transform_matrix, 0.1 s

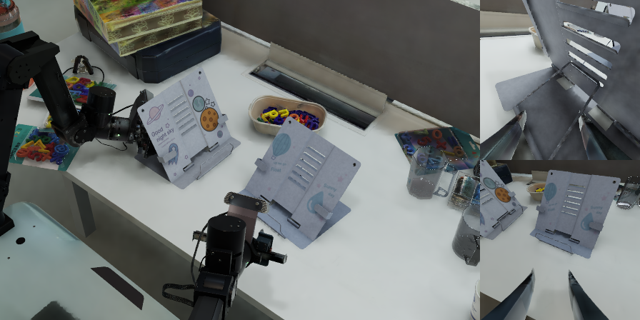R 249 -193 124, 85 30 -43, 33 -94 0, 39. L 423 178 29, 70 -65 -30, -64 -75 14, 64. Camera -370 -648 1054, 57 44 -70, 62 -79 1
right matrix: 0.411 0.328 0.850 0.249 0.140 -0.945 0.297 -0.193 0.901 -0.003 -0.434 0.124; gripper: 0.039
left matrix: 0.319 -0.643 0.696 0.423 -0.095 -0.753 -0.652 0.178 0.943 0.142 -0.301 0.029; gripper: 0.064

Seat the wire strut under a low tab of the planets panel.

right matrix: 0.410 0.327 0.851 0.249 0.139 -0.945 0.296 -0.193 0.901 -0.003 -0.433 0.124; gripper: 0.040
left matrix: 0.323 -0.634 0.703 0.426 -0.093 -0.760 -0.643 0.187 0.942 0.143 -0.305 0.037
